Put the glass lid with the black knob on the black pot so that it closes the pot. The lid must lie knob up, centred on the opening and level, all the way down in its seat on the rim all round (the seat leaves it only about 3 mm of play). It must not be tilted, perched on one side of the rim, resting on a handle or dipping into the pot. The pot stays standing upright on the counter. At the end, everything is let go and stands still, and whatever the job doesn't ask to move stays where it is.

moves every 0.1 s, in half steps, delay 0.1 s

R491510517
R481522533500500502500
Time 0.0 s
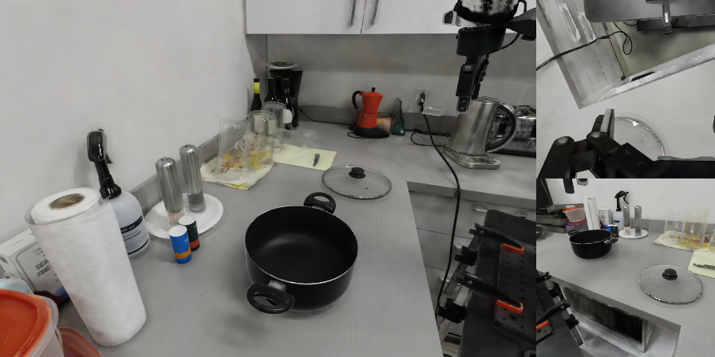C531 R613543398521598505433518428087e672448304

R461542571499500506500
R446558603499500508500
R433572631496502510500
R424582648494502511500
R419590657492500513500
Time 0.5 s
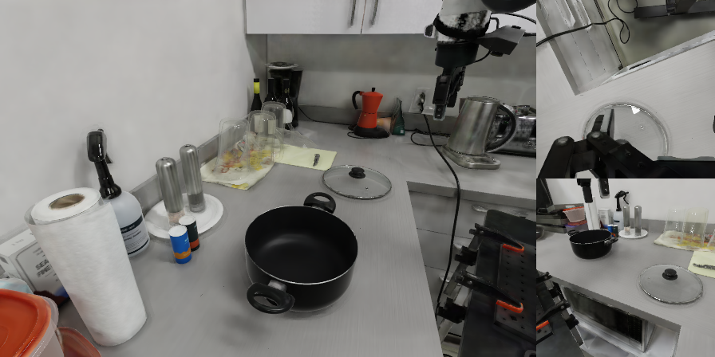C531 R606551409517598506432516428087e663445315

R414592661492500513500
R414594661494500515500
R414594661494500515500
R417600657494500515500
R419606655496498514500
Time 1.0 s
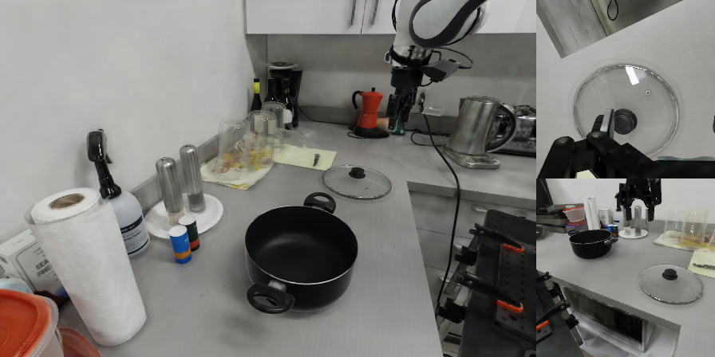C531 R592567434508600502430507429087e643447342

R427618642498498512500
R433626629498498512500
R446622601499498508500
R455614580499498508500
R465590555501498506500
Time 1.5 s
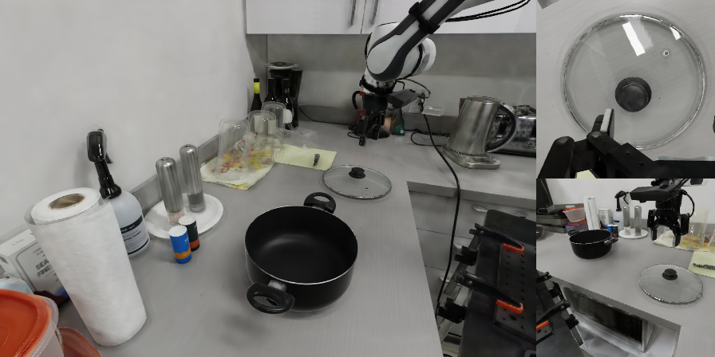C531 R583589454503600499430502429087e627460364

R473570540501498506500
R480538527501498506500
R482514522501498506500
R485500518501498506500
R487494516503498507500
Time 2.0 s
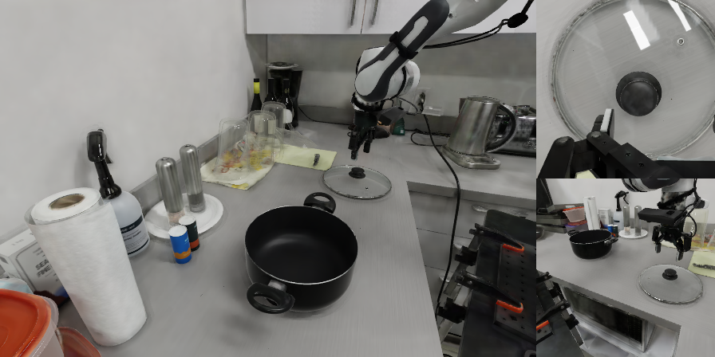C531 R580601458503600499430501429087e622468372

R488494512501498506500
R490496511501498506500
R492496511
R495498507
R497500504
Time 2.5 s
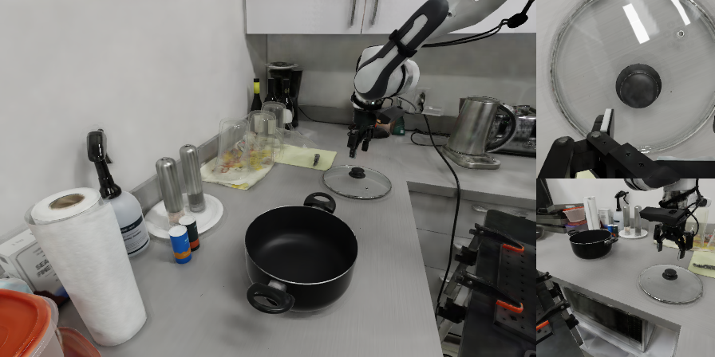C531 R579600459500600499430500428087e623468372

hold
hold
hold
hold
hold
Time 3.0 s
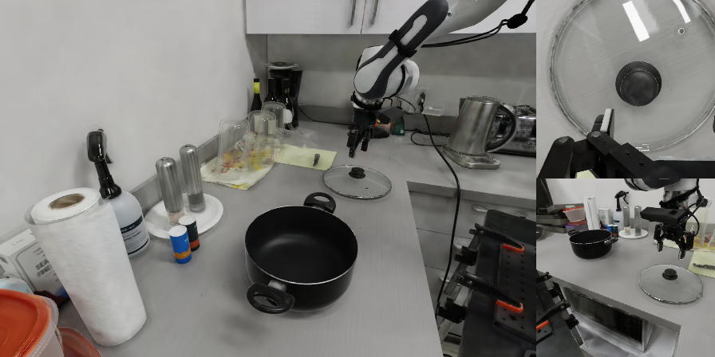C531 R579600460500600500430499428087e623468373

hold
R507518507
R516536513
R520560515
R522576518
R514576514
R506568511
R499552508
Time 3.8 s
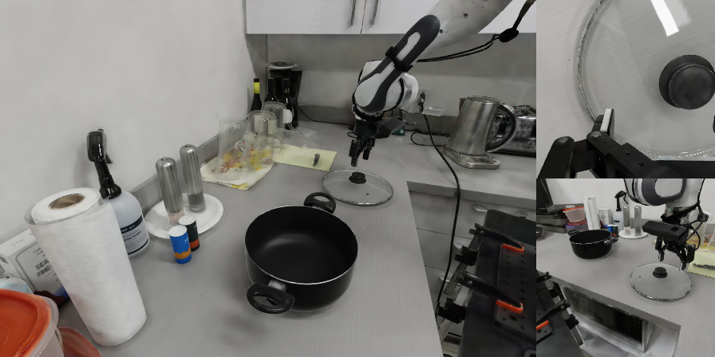C531 R583611462500600500430500428087e622473377

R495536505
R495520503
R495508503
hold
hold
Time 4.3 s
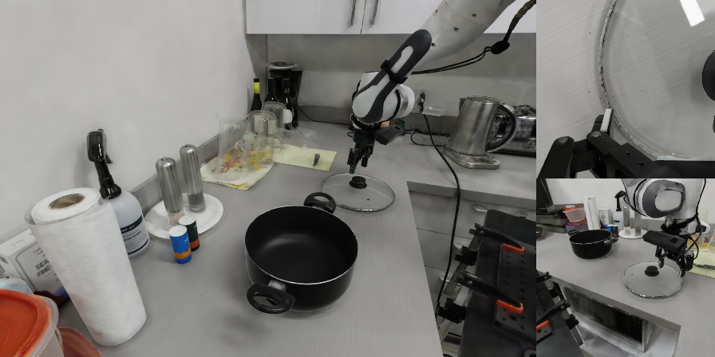C531 R582617462500600500430500428087e620477380

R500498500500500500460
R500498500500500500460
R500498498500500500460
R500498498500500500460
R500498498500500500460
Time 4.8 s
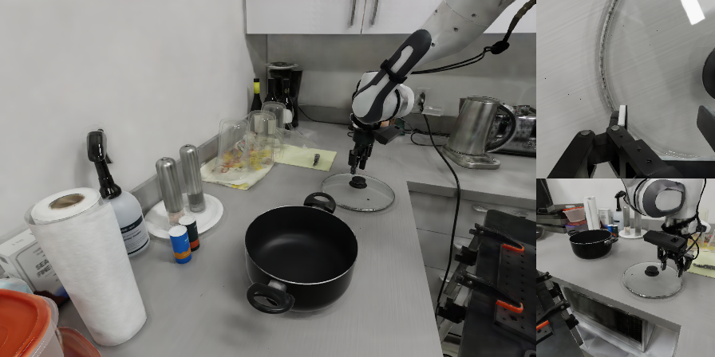C531 R582617463500600500430500428060e620477380

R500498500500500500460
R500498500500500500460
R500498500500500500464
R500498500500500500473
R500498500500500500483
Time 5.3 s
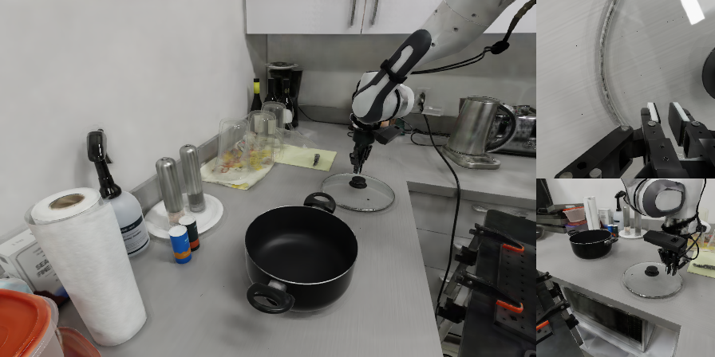C531 R582617463500600500430500428012e620477380

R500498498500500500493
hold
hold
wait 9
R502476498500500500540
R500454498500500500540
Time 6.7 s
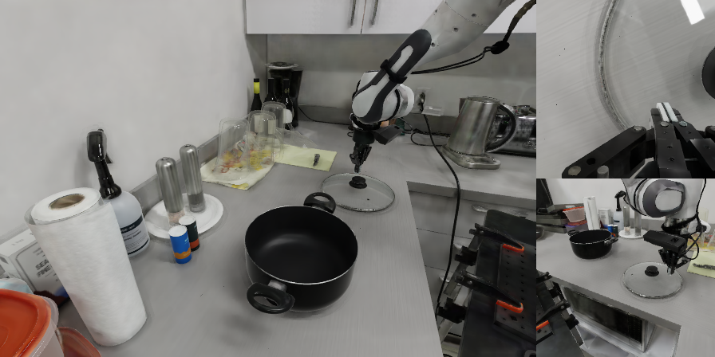C531 R582617463500600500430500428001e620477380

R496426475500500500540
R494408448498500498540
R490430409496500497540
R486458382495500495540
R490506385495502495540
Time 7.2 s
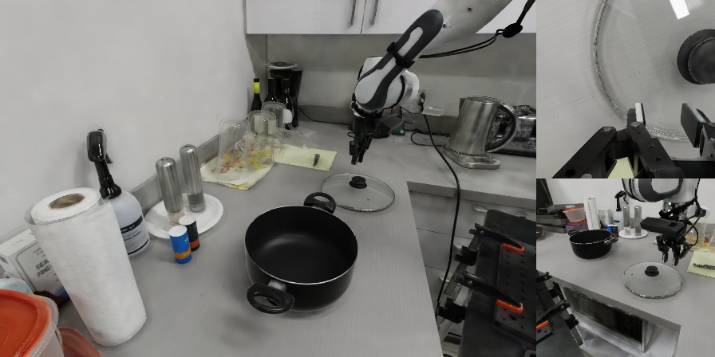C531 R579606459497600501431499428043e622470375

R495542404497504493539
R503560442501504494530
R507566471503504496521
R507558493503504496512
R504552503
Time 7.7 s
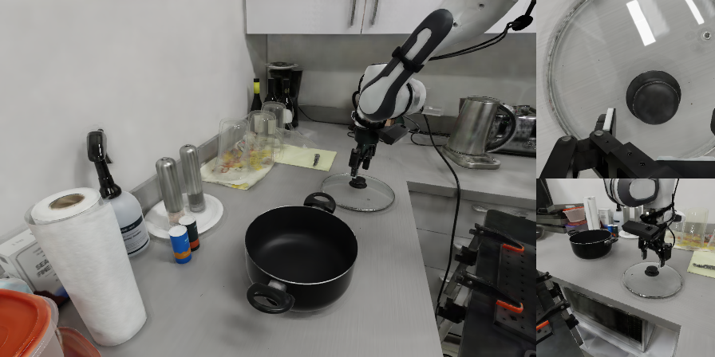C531 R577611444499600499431498427086e621467370

R501536506
R499524508
R496516510
R496512510
R496512510502504498460
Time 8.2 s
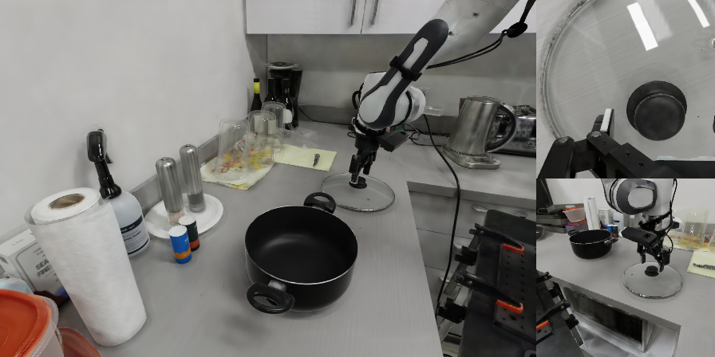C531 R578615444499600499431499428087e620469372

R496512510502502498460
R497510508502500498460
R499506506500500498460
R499502504500500498460
R500500502500500498460
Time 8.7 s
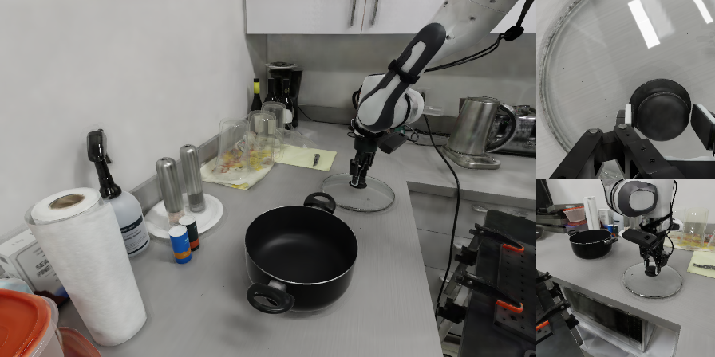C531 R578617445499600500430499429051e619470373

R500498500500500498460
R502498500500500500460
R502498498500500500460
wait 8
R502476498
R502452498
R502404498
R502358498
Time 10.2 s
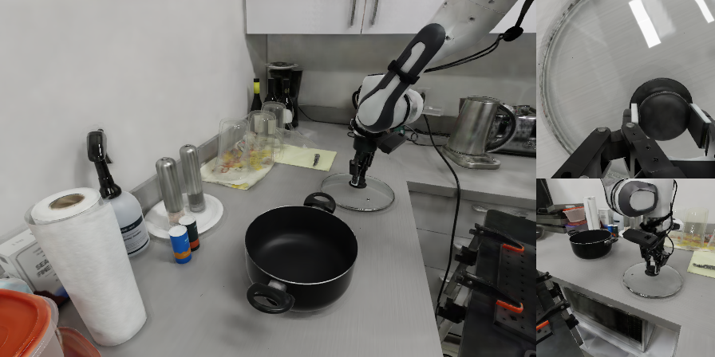C531 R577616445500600500430500429046e620469372

R503314494
R502288488
R488290462
R474302435
R446356394
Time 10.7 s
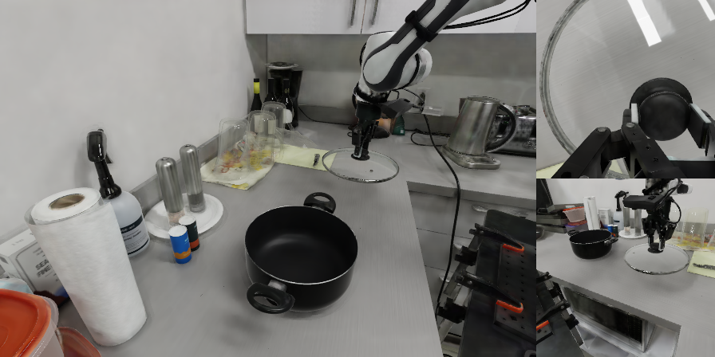C531 R575588446500600501430500429046e627458362

R424404363
R412450340
R407476334
R408484338
R409484346
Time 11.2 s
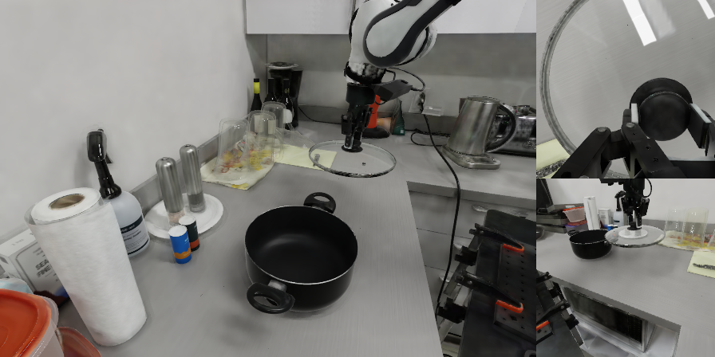C531 R558576422500600500430500429046e630451348

R407480354
R407478358
R404478362
R402478361
R400480363
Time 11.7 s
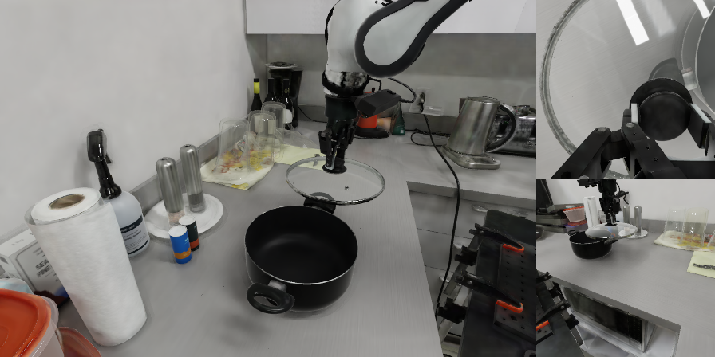C531 R539577393501600499430500429046e627451342

R398484365
R395488370
R390494376
R399510397
R410522413
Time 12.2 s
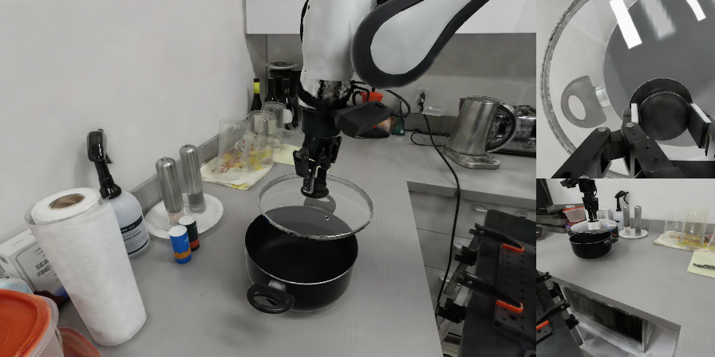C531 R523577366500600500430500429046e622452338

R433532447
R450536470
R463522492
R472506500
R475490502
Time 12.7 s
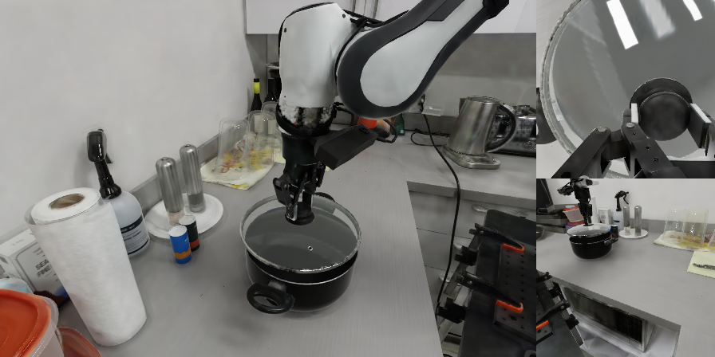C531 R515584356501600500430501429046e614456338

R479482503
R481480503
R484482501
R486486500
R492490499
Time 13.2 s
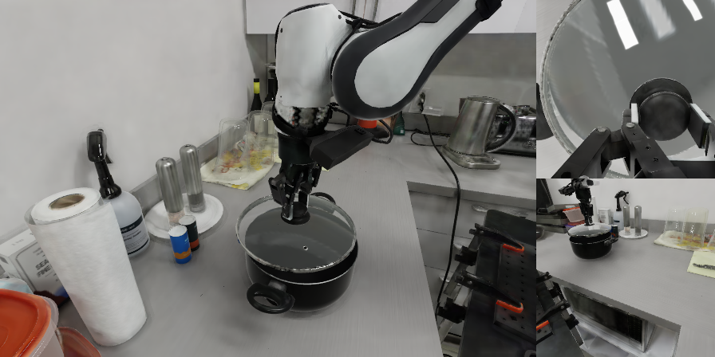C531 R513584357500600500430500429046e613456339

R498494498
R501498496
R502498498
hold
R504500501
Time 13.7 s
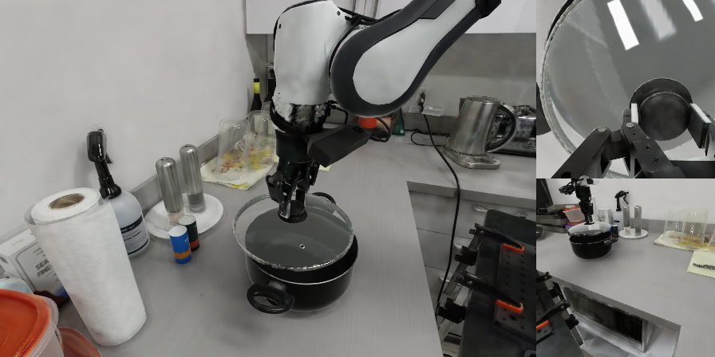C531 R512583356499600500430500429046e613456339

R504500501
R516508502
R526514502
R532518503
R534520503
R526512504
R517512505
R512512504
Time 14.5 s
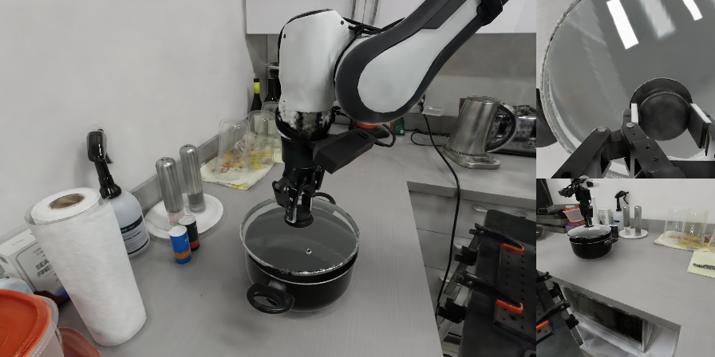C531 R515586357501600499429501429046e613456339

R510514504
R508514503
R508516503
R505518505
R505516505
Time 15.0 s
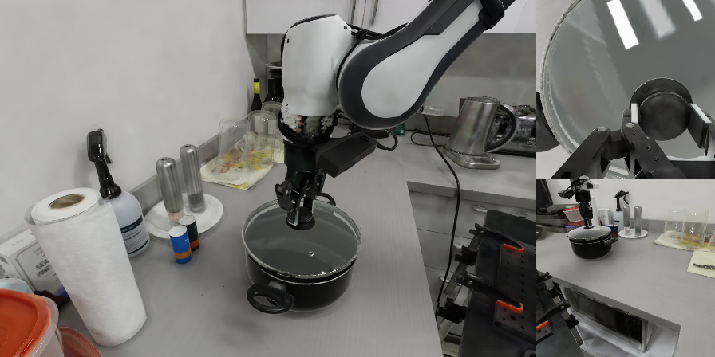C531 R516587356501600500430500429046e613456339

R503514507
R503512507
R501512506
R501512506
R501512506
R503510505
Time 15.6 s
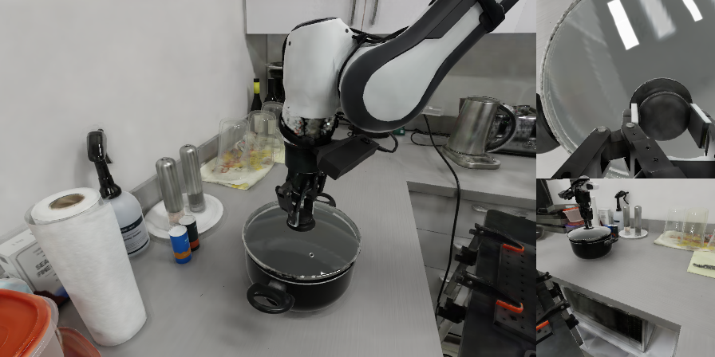C531 R516588356500600500430500429046e613456339

R503506505
hold
hold
hold
hold
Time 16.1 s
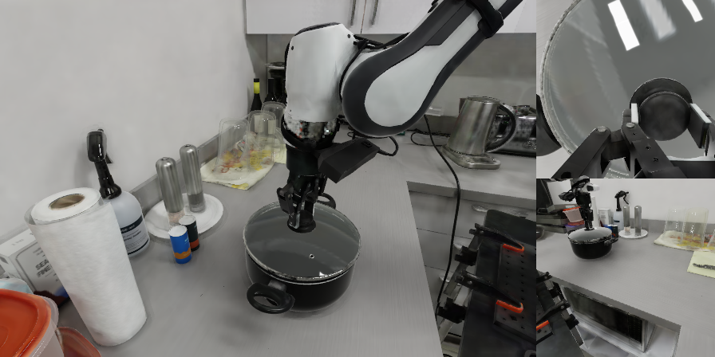C531 R517589357500600500430500429046e612457339

R500500500
R500502498
R500508498
R500512498
R500516500
R500518500
R500518500
R498516500
R498512500
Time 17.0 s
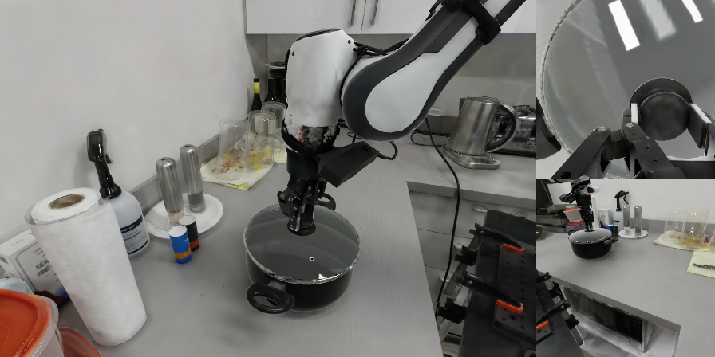C531 R517592357500600500430500429046e612457340

R498508498
R498504498
R498504498
R498504498
R498504498
R498504498
R498504498
R498504498
R498504498
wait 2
R500504500500502500519
R500504500500502500519
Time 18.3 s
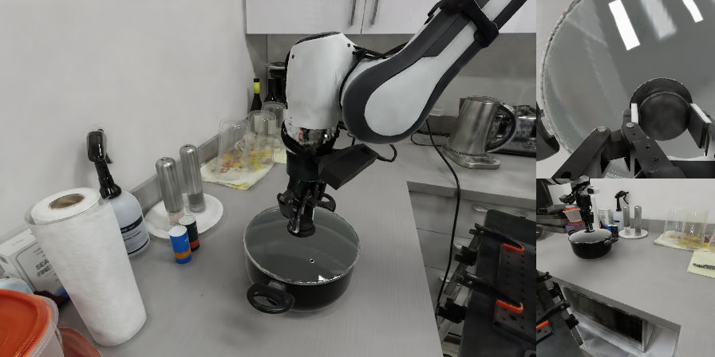C531 R517592357499600500430500428046e611458340

R500504500500502500519
R502504500500502498513
R502504500
R504504501
hold
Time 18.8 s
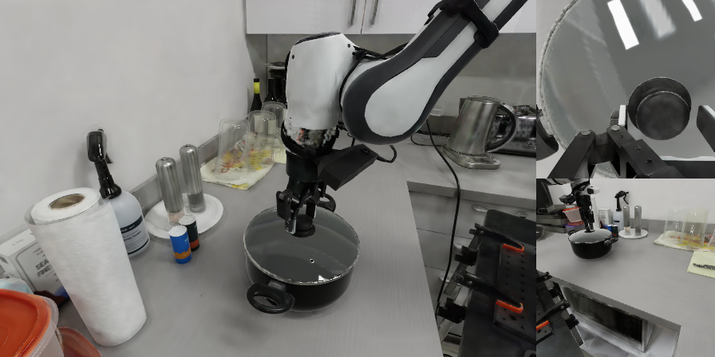C531 R516592357499600500430499429065e611458340

hold
hold
hold
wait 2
R500478500498500500523
R500458500498500500523
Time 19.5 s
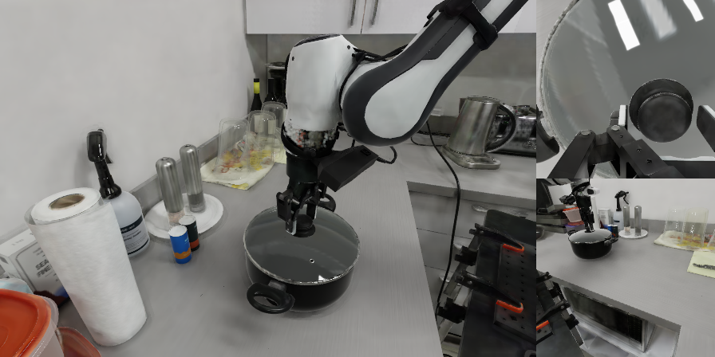C531 R516593357499600500430500429066e611457340

R502422500498500500520
R507388497498500498511
R511368494
R512360488
R515382484
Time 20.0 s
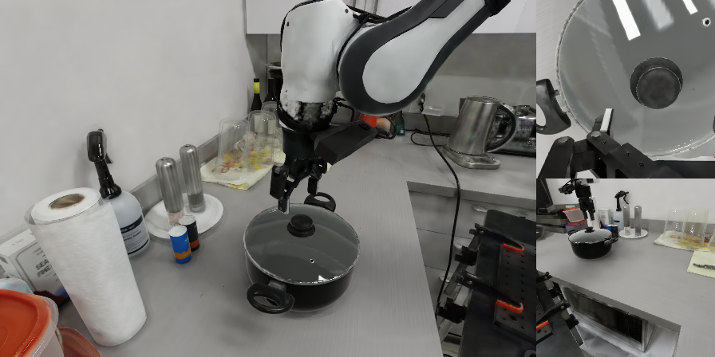C531 R515579359500600503429502430087e616455338

R515408484494496501500
R515446484492496501500
R515472484492496499500
R513490484492496499500
R512494486492496499500
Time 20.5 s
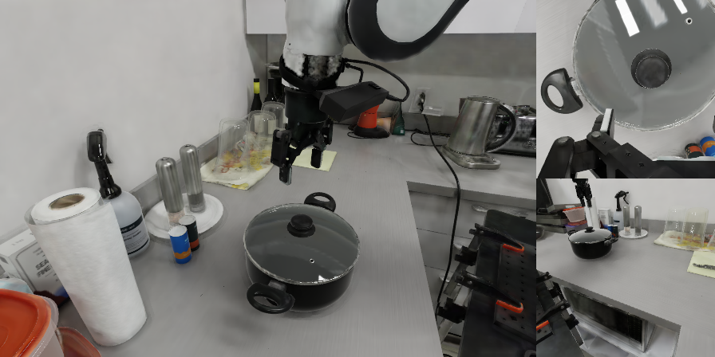C531 R515566359499600503428502430087e623451334

R510494485492496499500
R510494485492496499500
R510494489494496499500
R507494493
R507494497
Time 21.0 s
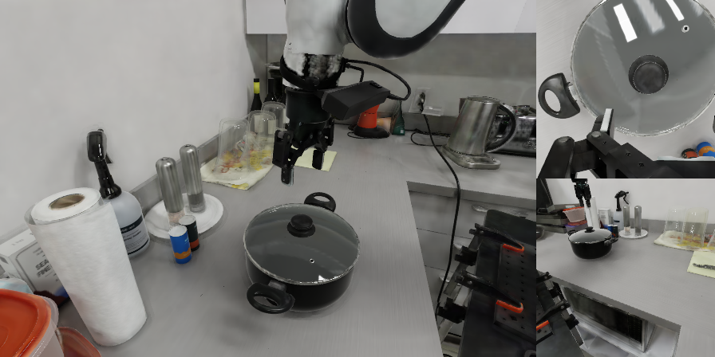C531 R516566357500600501429500429087e623451334

R504496499
R504500499
R504502499
R504504499
hold
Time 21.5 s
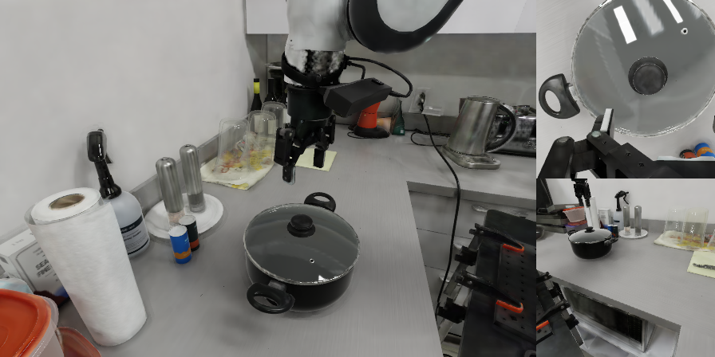C531 R516565357500600500430500429087e623450334

hold
hold
hold
hold
hold
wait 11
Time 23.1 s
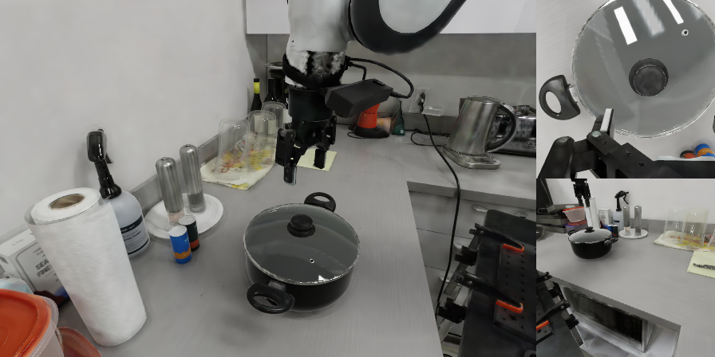C531 R517565357500600500430500429087e624450334

hold
hold
hold
hold
hold
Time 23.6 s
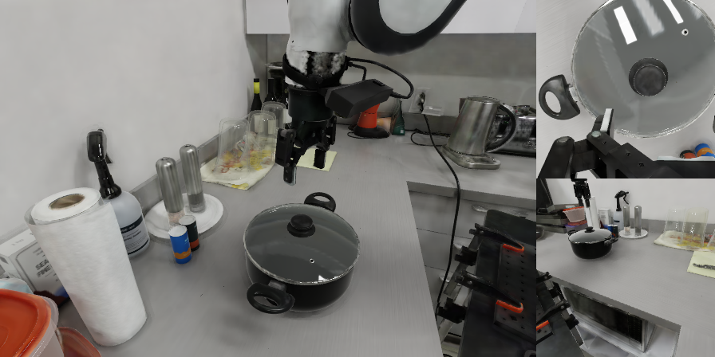C531 R517565357500600500430500429087e624450334

done
